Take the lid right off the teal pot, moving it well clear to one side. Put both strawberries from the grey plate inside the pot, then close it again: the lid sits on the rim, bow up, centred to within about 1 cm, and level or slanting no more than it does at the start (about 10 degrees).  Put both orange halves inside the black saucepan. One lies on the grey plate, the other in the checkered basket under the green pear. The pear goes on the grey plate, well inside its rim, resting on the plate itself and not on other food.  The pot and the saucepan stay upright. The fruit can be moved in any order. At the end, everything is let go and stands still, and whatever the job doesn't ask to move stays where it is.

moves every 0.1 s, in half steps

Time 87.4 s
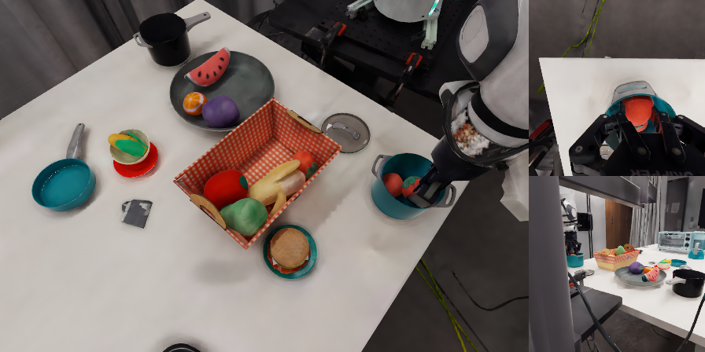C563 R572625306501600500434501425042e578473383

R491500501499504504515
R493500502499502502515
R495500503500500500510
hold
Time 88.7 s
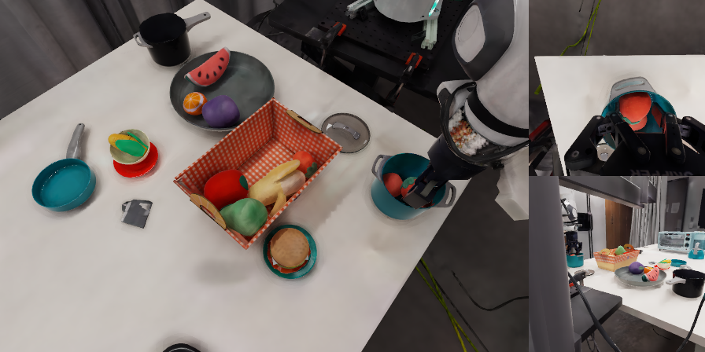C563 R571625306500600500433500426058e578473383

R504498499
hold
hold
hold
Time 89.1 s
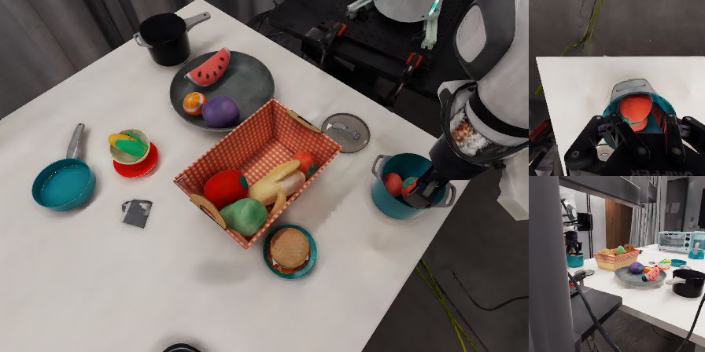C563 R571625306500600500434500425058e578473383

hold
hold
R498484506
R498468512
R497444518
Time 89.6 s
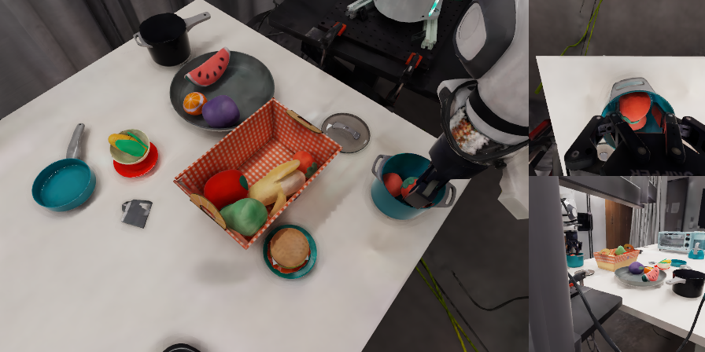C563 R571624306500600500434500425058e578472384

R496426526
R497422518
R498426508
R501448504
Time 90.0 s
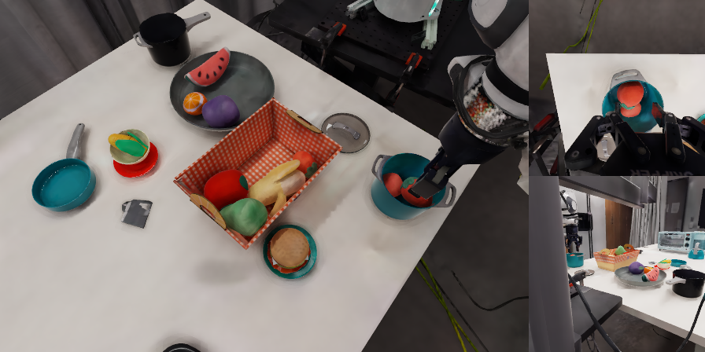C563 R570614306499600499434499425058e579468390

R503470505
R504488508
R505498510
R504500508
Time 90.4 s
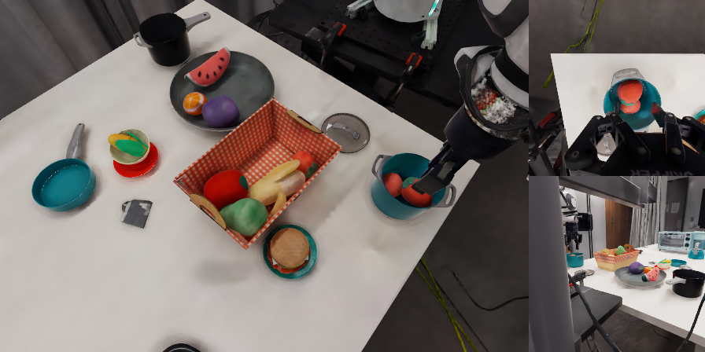C563 R570612307500600500434500425058e579466392

R503498503
hold
hold
hold
hold
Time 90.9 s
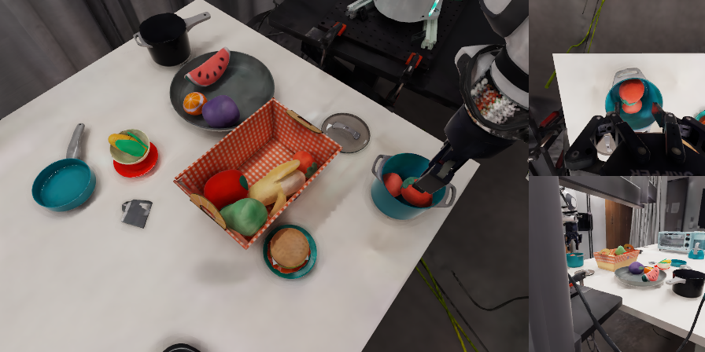C563 R570611307500600500434500425058e579466392

hold
hold
hold
hold
R489502515499500502482
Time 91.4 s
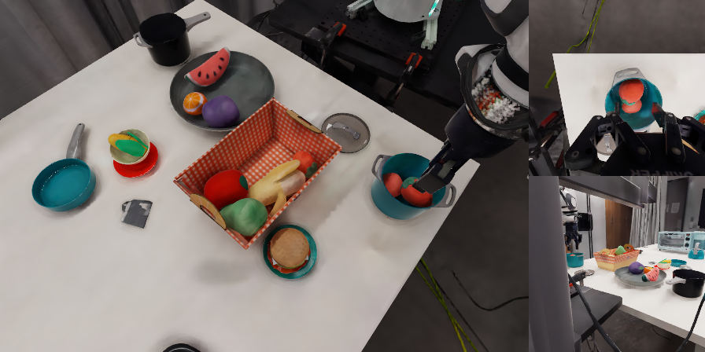C563 R570611307500600500434500425056e579466392

R480502531499498502482
R466502554499496502485
R453500571499496502495
R444500579497496501500
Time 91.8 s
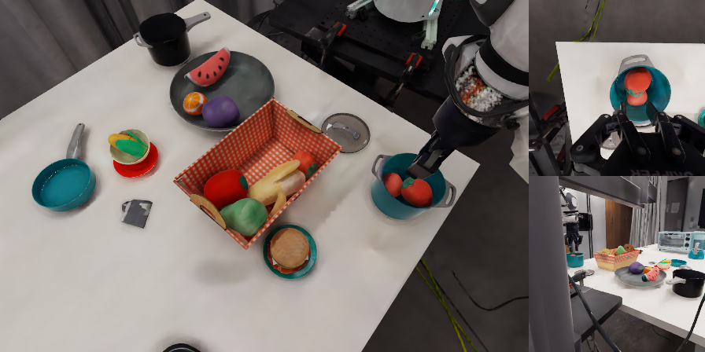C563 R567612314500600502435502424040e579465395

R443498583496496501500
R445498583494494500500
R447498582493494502500
R448498580495494503500
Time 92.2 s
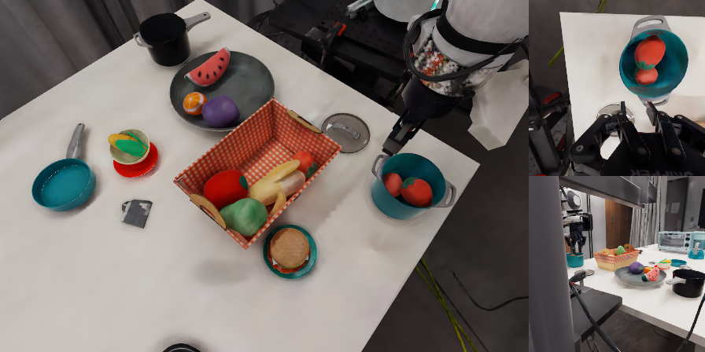C563 R559612326501600502437502422040e577462401

R449500578495494503500
R450506574495494503500
R450514573495494503500
R463512551495496503500
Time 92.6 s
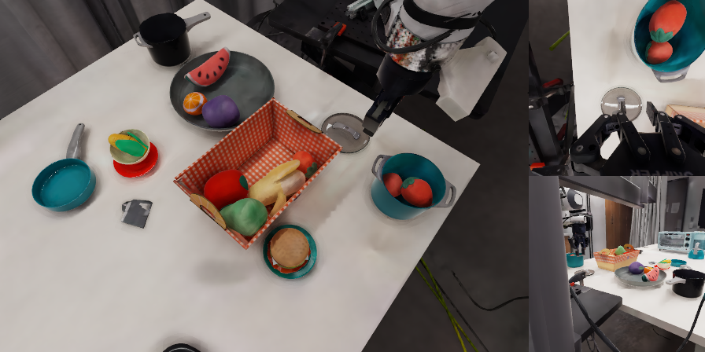C563 R552614337501600503439502420040e576460405

R467516544495496503500
R470514537493498502500
R470516535495498503500
R472514531
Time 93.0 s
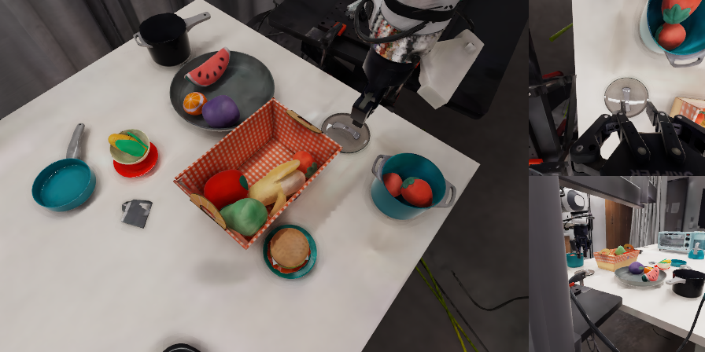C563 R549616344501600502440502420040e575460406

R478516523
R485516516
R488518513
R488520511495498503500
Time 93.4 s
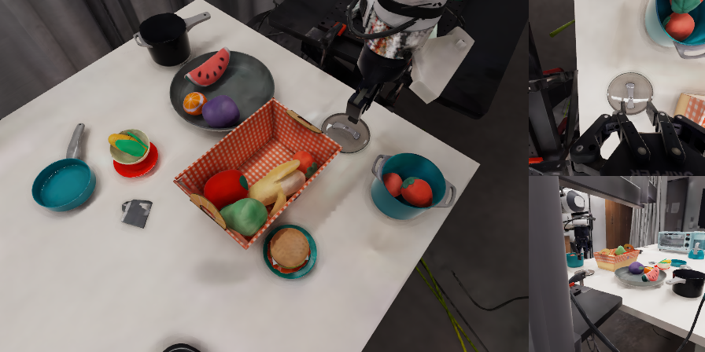C563 R548618347501600502440502420040e574460406

R488522511
R486524510
R487524507
R489520503
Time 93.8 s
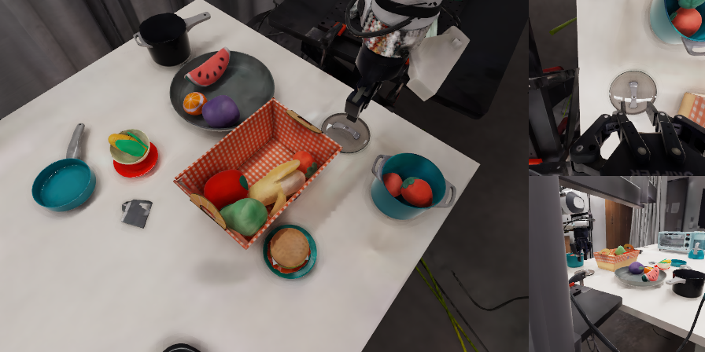C563 R548619349500600501441501419040e574460406

R488518498
R488514498
R487512496
R487512496
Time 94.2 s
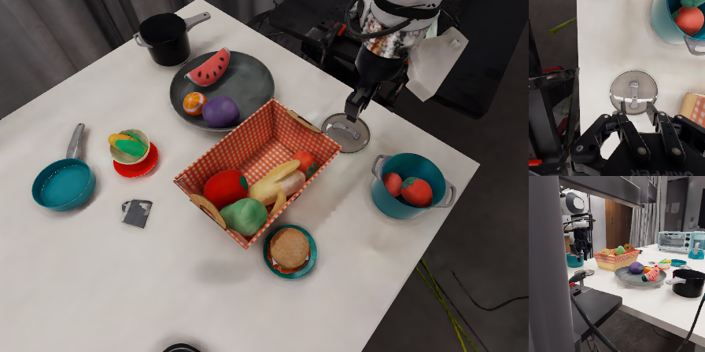C563 R548620349500600501441501419040e573460405

R487512496
R490512499
R494510500
R496506499
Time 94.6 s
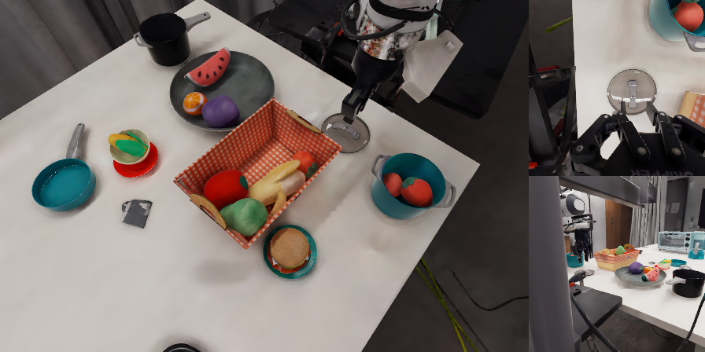C563 R546621349500600500441500419040e573461404

hold
R499498497
R499496497
R499496497
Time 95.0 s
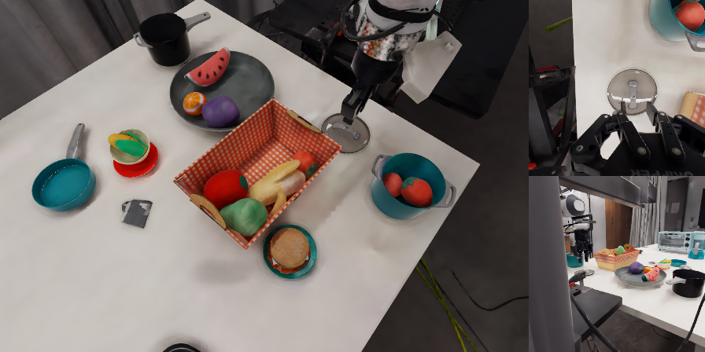C563 R546622349500600500441500419040e572461403

R499496497
R499496497
R499496497
hold
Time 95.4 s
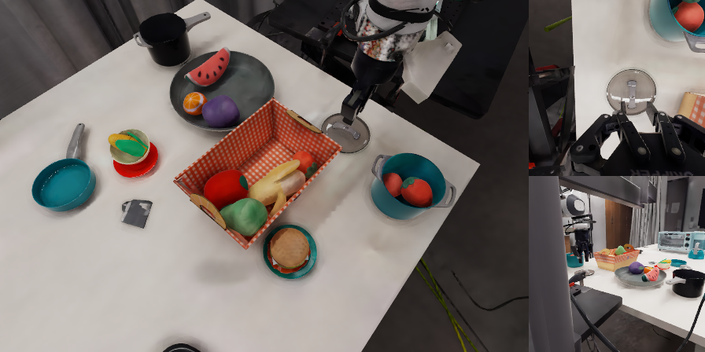C563 R546621348499600500441499419040e572461403

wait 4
R497516495501496498500
R495532488501494498500
R495534488501494498500
R497546489501492498500
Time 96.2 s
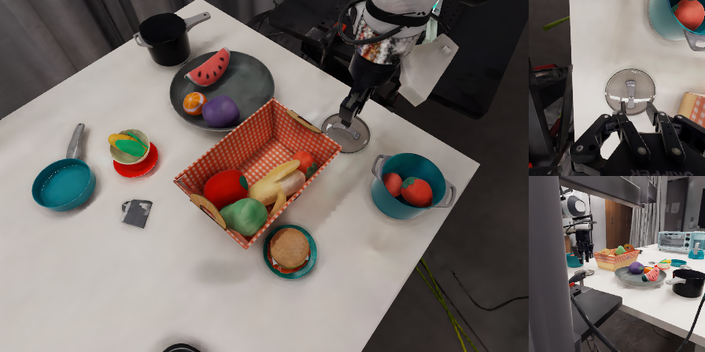C563 R545623348500600500442500419040e571462402

R499552491500490500500
R500552492500490500500
R500550494500492500500
R498544493
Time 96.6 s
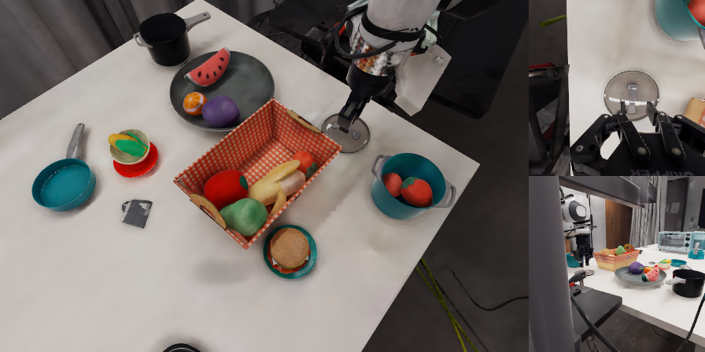C563 R546628348500600501444501417040e569465397

R499540491
R499532491
R501524496
R504518499
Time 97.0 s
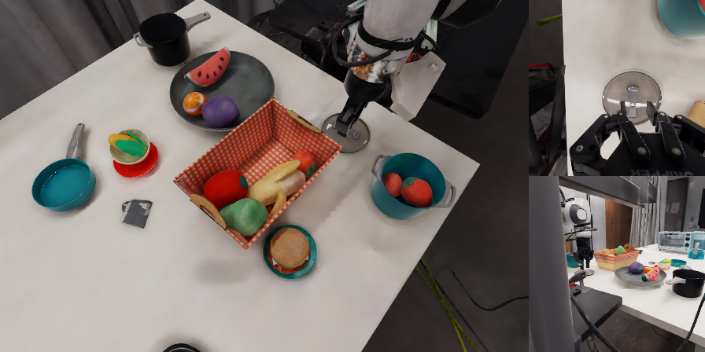C563 R545631348500600501444501417040e567467395

R505514504
R506512506
R506512506
R506512506
R507510504
R507510504
R507510504497496501460
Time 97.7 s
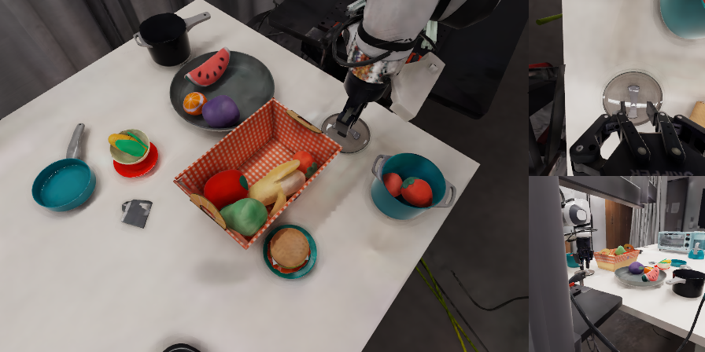C563 R546632348500600501445500417039e567468394

R507510504497496501460
R505508504500498500462
R501504503500500500472
R498500499500500500482
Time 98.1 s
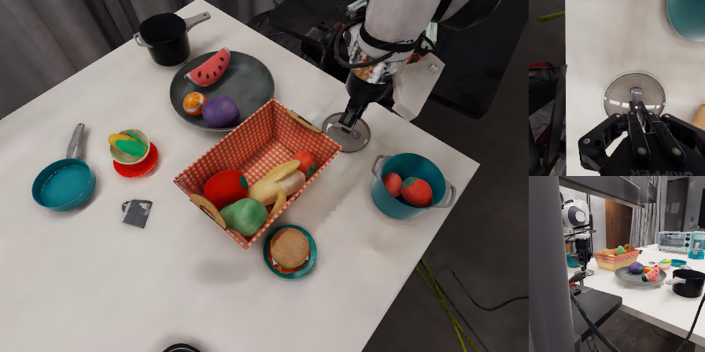C563 R547633349500600500446500416011e567468393

R499498497500502500489
R499498497500502500489
R501498498500502500489
hold
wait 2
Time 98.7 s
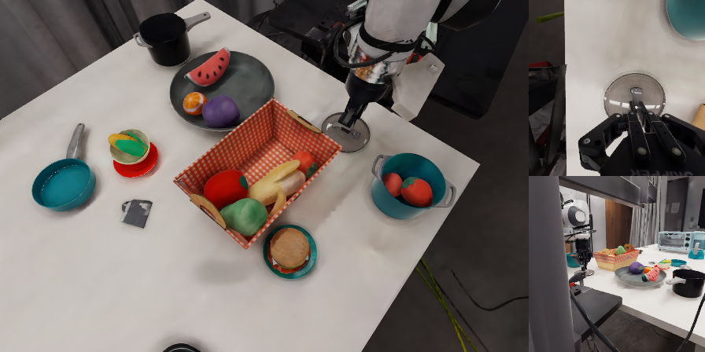C563 R546633349500600500446500416011e567468393

hold
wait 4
R501478503
R504456508
R506428514
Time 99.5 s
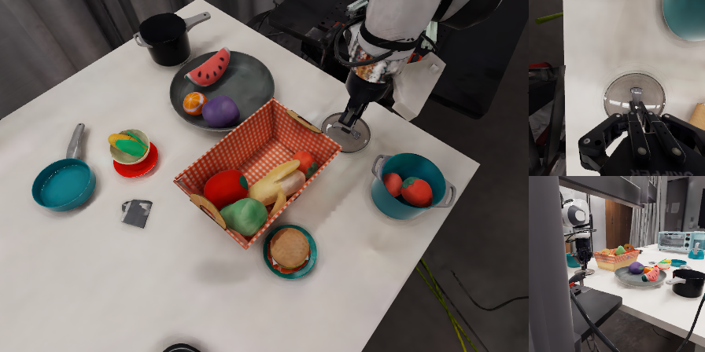C563 R546631348499600500445499416011e568467395

R513406525
R516390524
R517384520
R521390498
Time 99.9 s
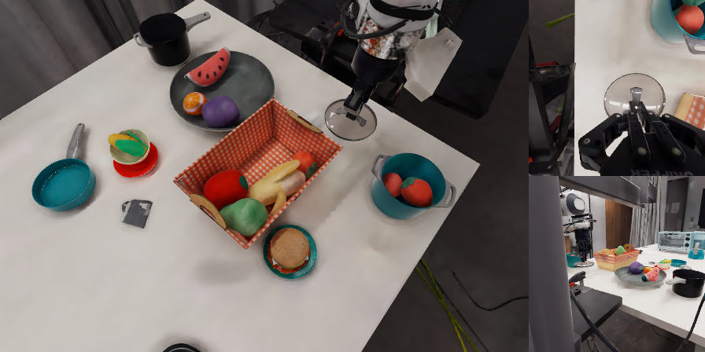C563 R546618348499600500445499417011e574460405

R525398479501500498490
R535428454501506498490
R543456436503510499490
R536480446503510499490
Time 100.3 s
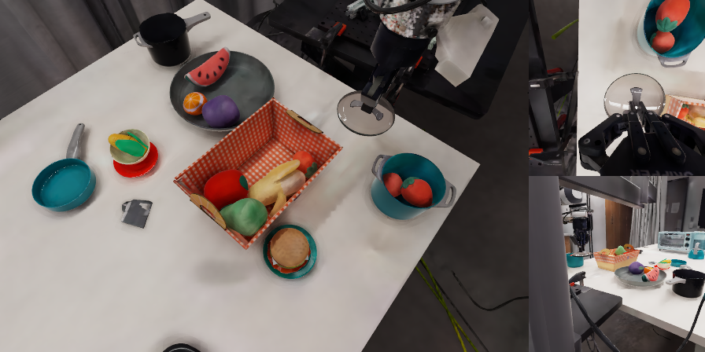C563 R550607341499600498444498417011e579456414

R537496440504514499490
R537504436505516497490
R542508425505518497490
R545510416505518497490
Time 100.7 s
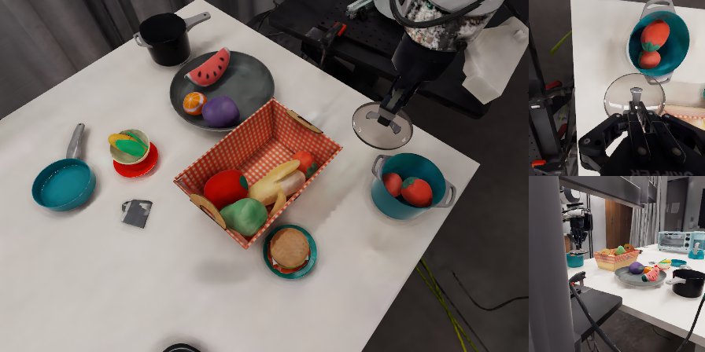C563 R556605332499600497440498420011e580457410

R546512412507520498490
R546514414506520500490
R531514434506516500490
R524514443506514500490
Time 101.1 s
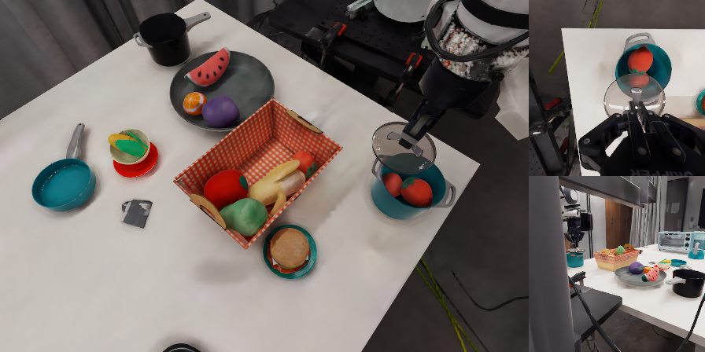C563 R563606320500600498434498425011e580460404

R517514453506512502490
R516512455506510502490
R514510460506510502490
R512510468506508502490
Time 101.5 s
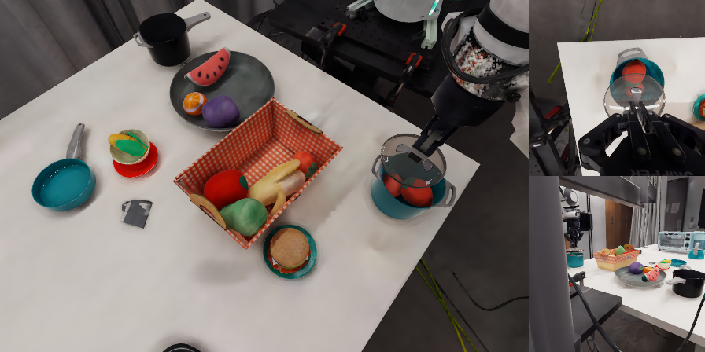C563 R565606314501600498431499428011e580461400

R510512476506508502490
R508512480506506502490
R508514481506506502490
R508512481506506502490
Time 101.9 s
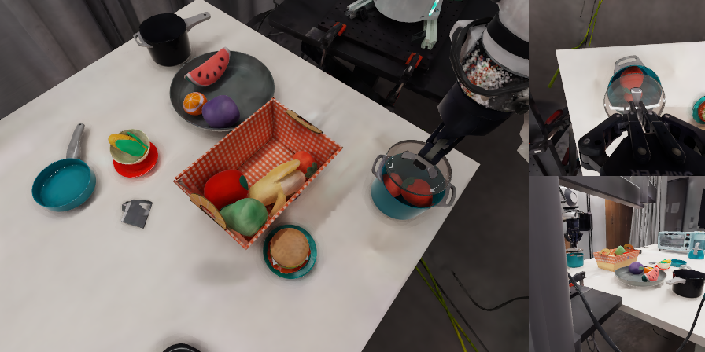C563 R567607311501600498430499429011e580462398

R510512482505506504490
R509512484505506504490
R505512489505506504490
R500510494506504502490
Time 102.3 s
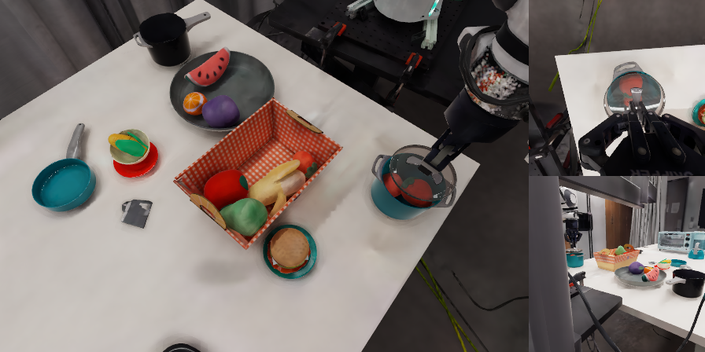C563 R569607309501600498429499430011e581463396

R497508497506504502490
R494508498506504502490
R496506499503504503490
R496506499
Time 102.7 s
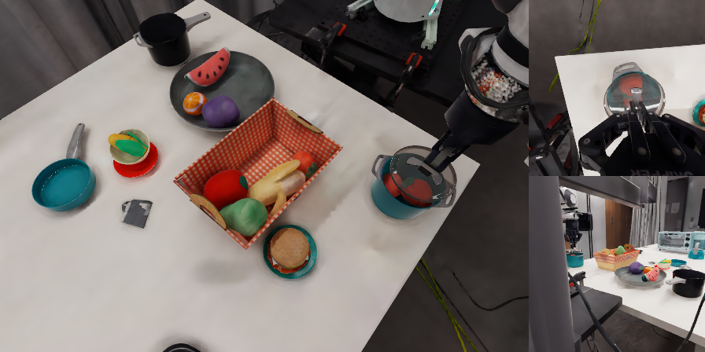C563 R569607309501600499428499431011e581464396

R496506499
R496506499
R498504499
hold
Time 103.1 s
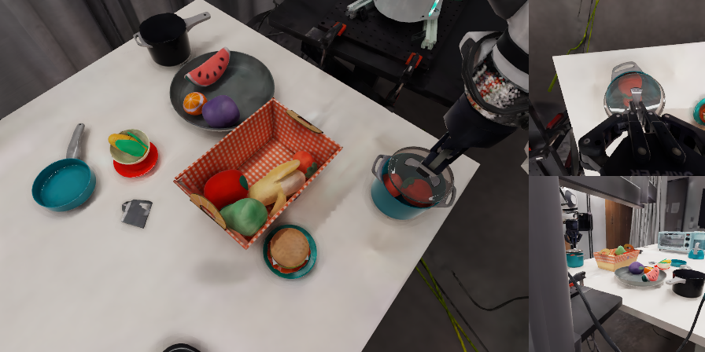C563 R568608309499600500427499431011e580464395

hold
hold
hold
hold
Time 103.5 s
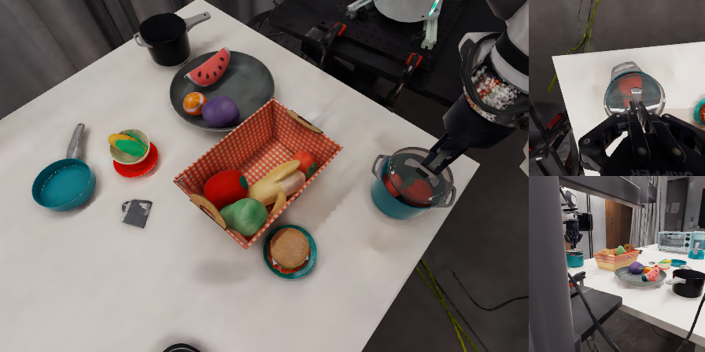C563 R568609309500600500427500431011e580464395

R499506496
R499512491
R499514489
R499520491
R499522491
R498522493
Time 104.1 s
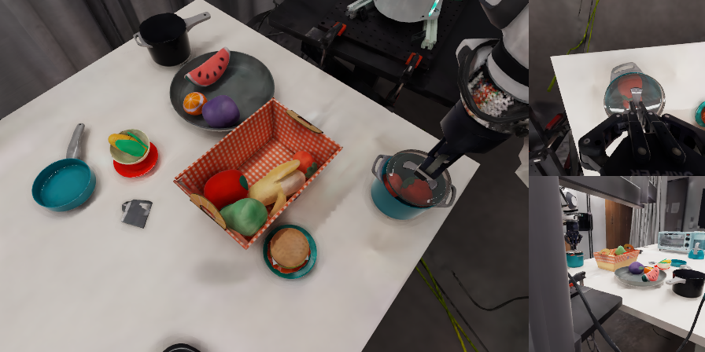C563 R568611309500600501427500431011e580465393

R499518496
R499512497
R498506499
R499504502
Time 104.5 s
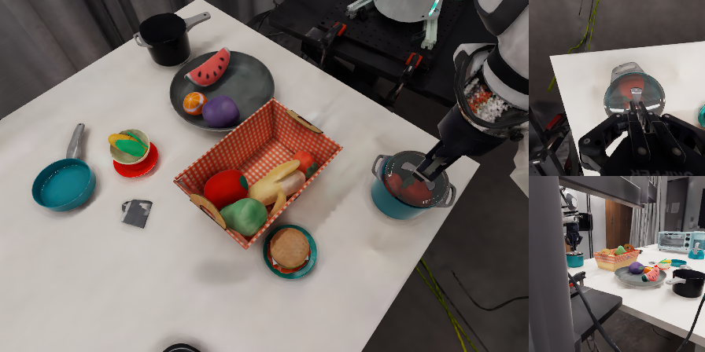C563 R568612309500600502427501431011e579466392

hold
hold
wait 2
R499504502
R499502504
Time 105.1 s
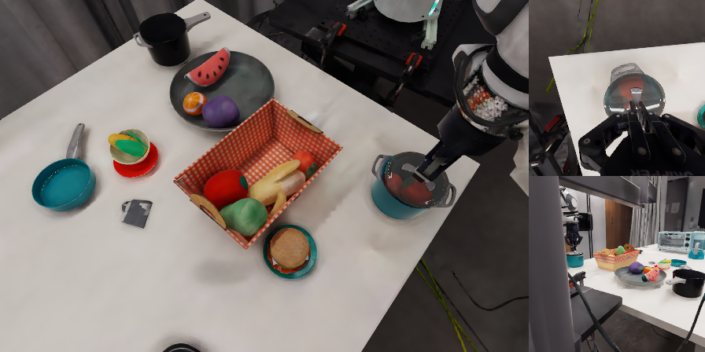C563 R568612309500600500427500431011e579466392

R499500504500500500514
R497498501500500500512
R497498501500500500512
hold
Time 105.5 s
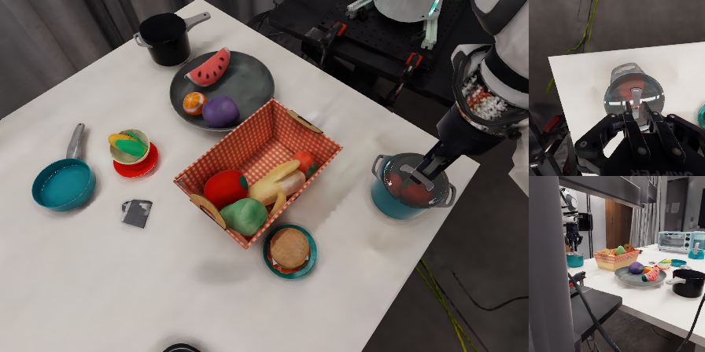C563 R568613309500600500427500431023e579466392

hold
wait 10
R501478504
R501458509
R483442520500502500540
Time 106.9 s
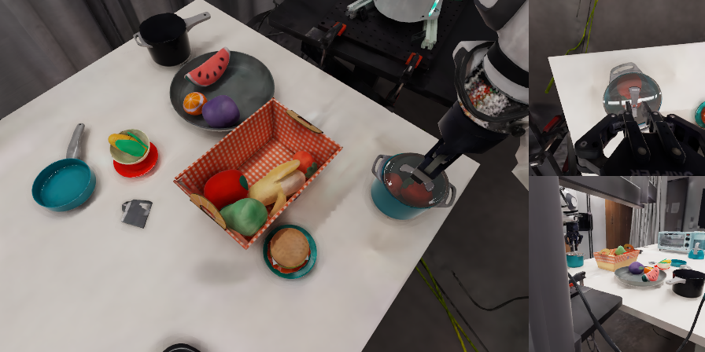C563 R568610308499600499427499431025e580465394

R467432534502504501540
R445442544501506503540
R429456547501508503530
R421474553501510503521
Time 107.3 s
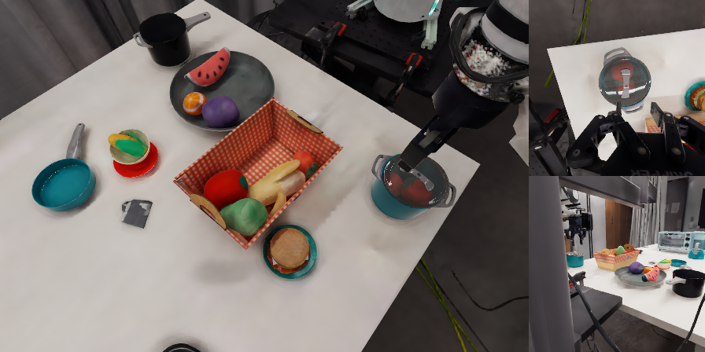C563 R560602312497600498425496434058e580461401

R416486554501510503512
R416492556501510503500
R416492554499510504500
R418492550498510506500
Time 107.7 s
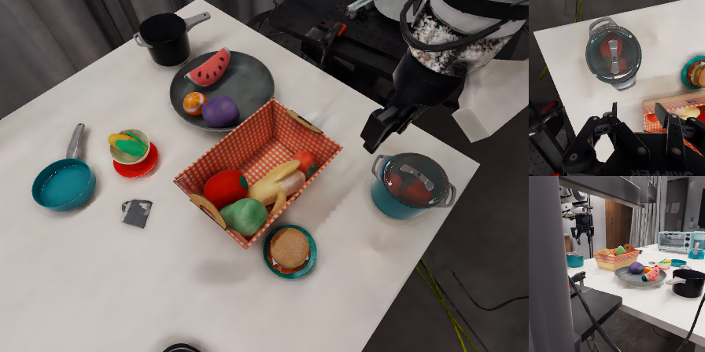C563 R548601320496600498420495440065e578459405

R416490549496508507500
R416490549496508507500
R416490549498508508500
R414492549498508508500
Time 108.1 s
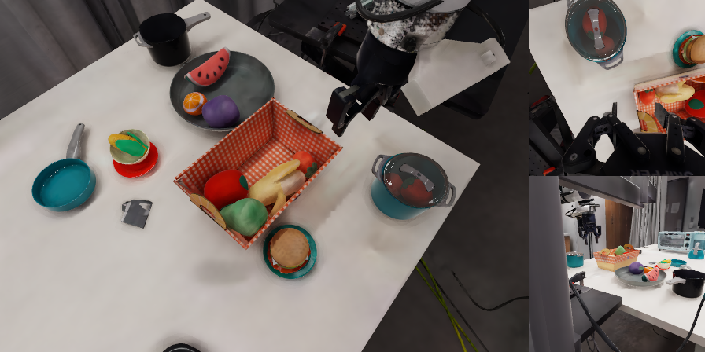C563 R535600327492600497417492445065e577458409

R412494546498508508500
R412496546496508505500
R412498546496508505500
R412498548498508508500
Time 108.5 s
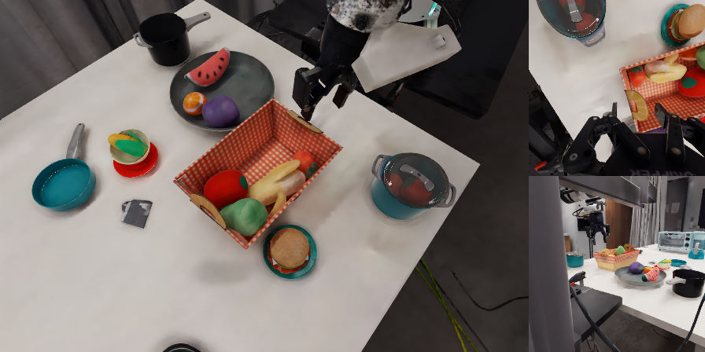C563 R523599333490599496414489450065e575458411

R412498546498508508500
R412500546498508508500
R411500544498508506500
R407504542498508506500
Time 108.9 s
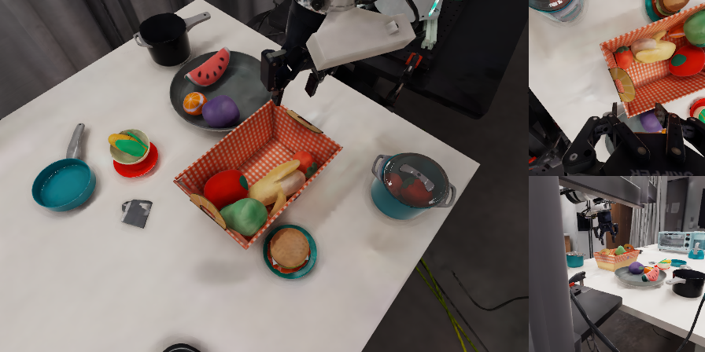C563 R511598340486599495412486456065e572458412

R406508540498508508500
R405520537498508508500
R405532537498508508500
R405542537500508506500
